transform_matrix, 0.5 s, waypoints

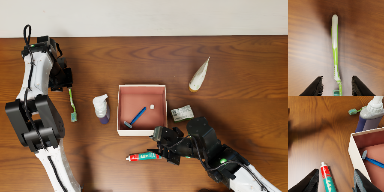R 194 10 177, 20 83 -51, 97 -24 -1, 40. L 450 351 77, 0 0 -100, 20 -98 0, 35. Camera 70 50 857, 39 -2 -92, -3 -100 1
right matrix: 0.134 0.970 0.202 0.194 0.496 -0.242 0.834 0.010 0.858 -0.012 -0.514 0.177; gripper: 0.040
left matrix: 0.979 0.205 0.001 0.450 0.205 -0.979 0.002 0.351 0.001 -0.002 -1.000 0.077; gripper: 0.035

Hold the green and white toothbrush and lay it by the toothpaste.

right matrix: 0.130 0.971 0.200 0.194 0.495 -0.238 0.836 0.011 0.859 -0.010 -0.512 0.177
left matrix: 0.979 0.205 -0.016 0.444 0.205 -0.979 -0.005 0.352 -0.017 0.002 -1.000 0.017; gripper: 0.034
